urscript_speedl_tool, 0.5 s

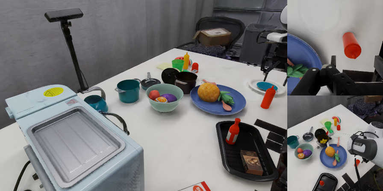R 552 380 684, -6 100 -6, 80 1 -60, 67. Camera 512, -1 54 84, 100 3 0

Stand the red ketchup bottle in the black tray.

speedl(in_tool([0.001, 0.003, 0.086, 0.00, -0.02, 0.00]), a=5)
rq_move(65)
